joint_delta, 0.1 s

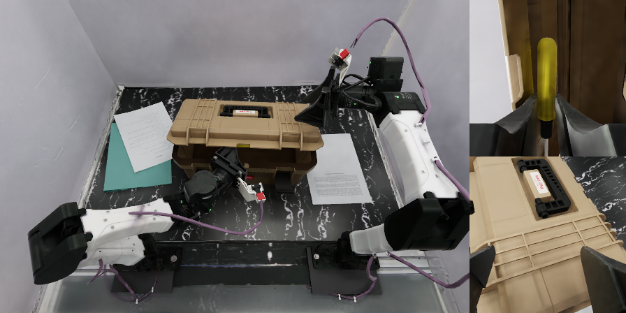R joints 0 84 83 -36 -65 -18, 342 -161 324, 35 90 -27, 88 -41 -23, 91. L joints -60 70 30 35 -25 90, 263 35 242, 81 -59 -6, -4 5 -100, 18. Camera -121 24 846, 51 1 -86, -1 -100 -2

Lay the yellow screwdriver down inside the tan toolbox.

R446449457558480485501 L521479537462515502482
